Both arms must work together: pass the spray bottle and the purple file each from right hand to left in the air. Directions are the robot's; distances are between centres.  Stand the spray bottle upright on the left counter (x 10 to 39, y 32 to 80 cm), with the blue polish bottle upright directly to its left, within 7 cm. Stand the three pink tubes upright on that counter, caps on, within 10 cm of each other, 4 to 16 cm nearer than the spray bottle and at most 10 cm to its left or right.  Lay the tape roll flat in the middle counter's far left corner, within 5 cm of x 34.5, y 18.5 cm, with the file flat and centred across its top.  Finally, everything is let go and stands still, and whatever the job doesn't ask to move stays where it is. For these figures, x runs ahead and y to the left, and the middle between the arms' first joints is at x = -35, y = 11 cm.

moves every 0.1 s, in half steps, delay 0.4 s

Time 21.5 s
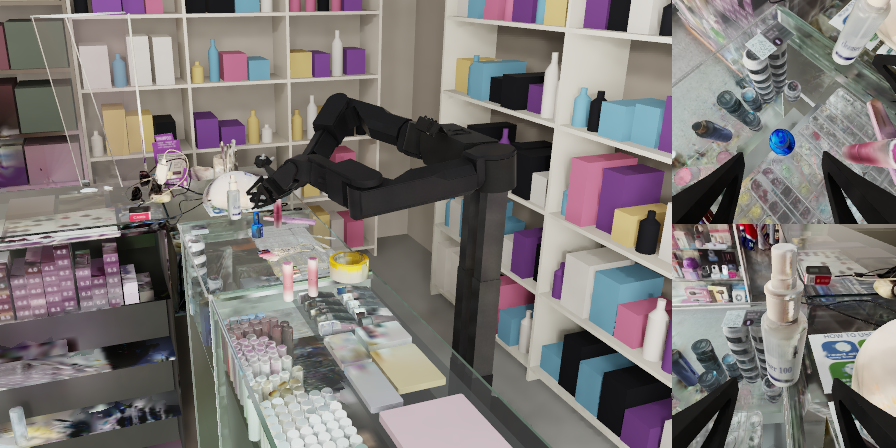C520 R431664779408532476474499597073e505597838 L447655730439573529543500590060e522616656

L499518497
L500508500
hold
hold
hold
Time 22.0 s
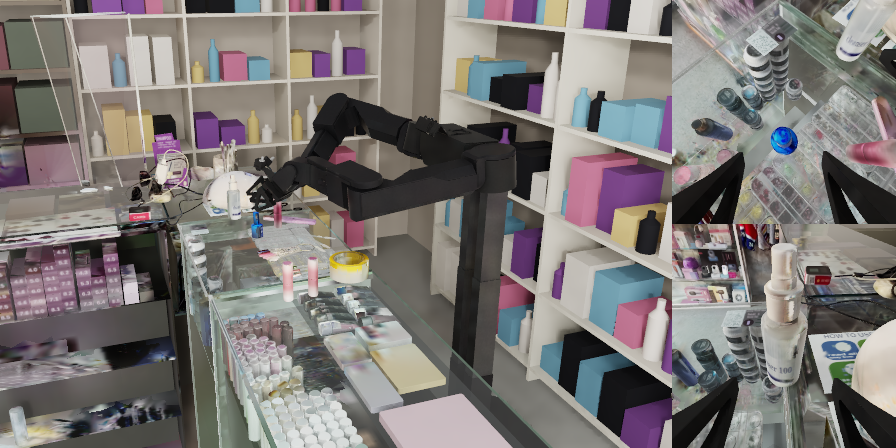C520 R431664779408532476474499597073e505597838 L447657730439574528542500591060e522616656

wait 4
L492524505
L482550508
L475576510
L468584506
L468570501
L473556499
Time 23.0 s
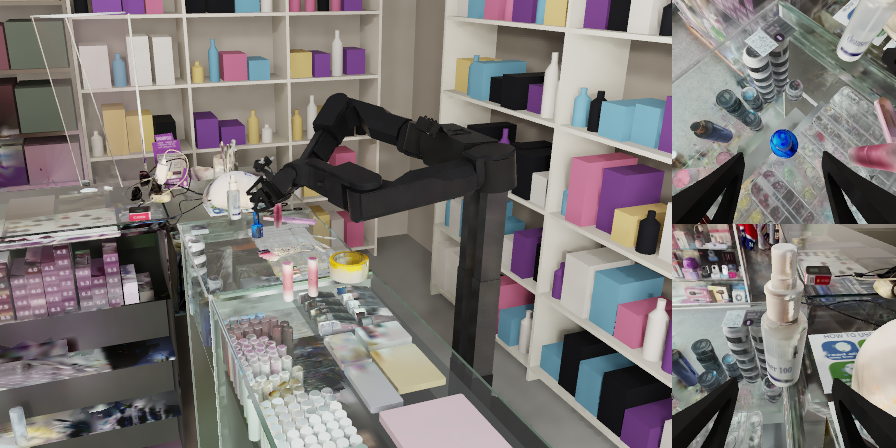C520 R431664779408532476474499597073e505597838 L446660731439573529543500590060e522618657

L483528494500496500487
L491510490500496500487
L495500492500498500492
L495498492
